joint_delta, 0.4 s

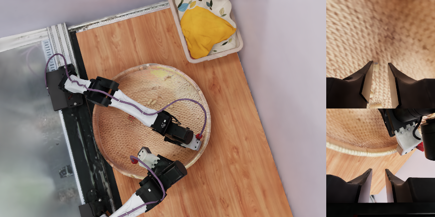R joints 22 87 86 -64 -14 -106, 339 -163 226, 28 37 -88, 69 56 46, 23. L joints -43 133 107 -36 -2 -2, 392 -49 36, 35 -29 -89, -64 -77 0, 27. Camera 282 -125 1493, 6 14 -99, 96 -28 2

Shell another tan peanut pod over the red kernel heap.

R500500500499500500500 L612300290612692749499
